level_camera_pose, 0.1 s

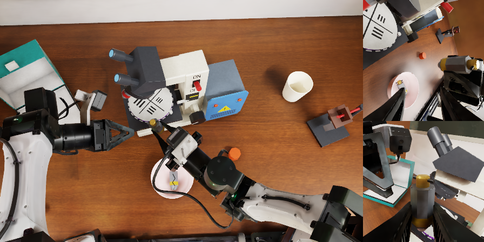R -43 656 239, -73 -2 68, 68 -19 71, 24. L -125 666 234, 84 49 25, 54 -78 -30, 42. Camera 888, 1 93 37, 100 -1 0
R489664310427498568568481571024 L469666309584549525554422470042

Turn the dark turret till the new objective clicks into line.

R487670315450502586586492550014 L464667313584546529555435447043
